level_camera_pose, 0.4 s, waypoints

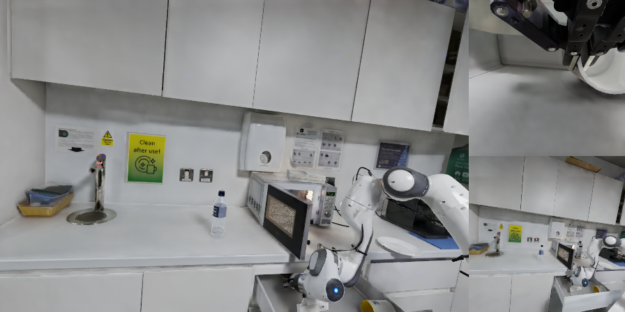R 326 669 992, -21 52 83, 95 -8 29, 9. Camera 509, 1 11 99, 99 -11 0
R581667498479552583595492529009

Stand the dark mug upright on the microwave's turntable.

R596668486503572570600491505000
